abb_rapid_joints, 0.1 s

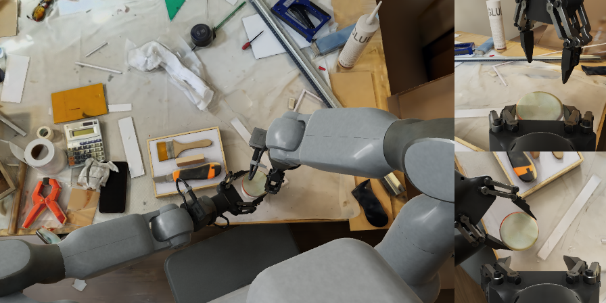R joints 95 79 -137 128 133 -33 -10, 310 -169 140, 0 0 -100, 76 -64 0, 88. L joints 152 51 -83 -122 -69 0 -11, 312 -122 94, 17 -87 -47, -98 -19 -1, 75. Camera 127 41 1193, 26 -11 -96, -38 -93 0
T_ROB_R: MoveAbsJ [95.0,78.8,-137.0,128.0,133.0,-33.0,-10.4], vmax, fine, tool0;
T_ROB_R: g_MoveTo 88.3;
T_ROB_L: MoveAbsJ [152.2,50.6,-82.6,-122.1,-69.0,-0.3,-11.2], vmax, fine, tool0;
T_ROB_L: g_MoveTo 75.2;

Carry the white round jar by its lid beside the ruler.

T_ROB_R: g_MoveTo 89.2;
T_ROB_L: MoveAbsJ [155.4,57.7,-81.6,-122.7,-69.2,0.2,-18.2], vmax, fine, tool0;
T_ROB_L: g_MoveTo 34.9;
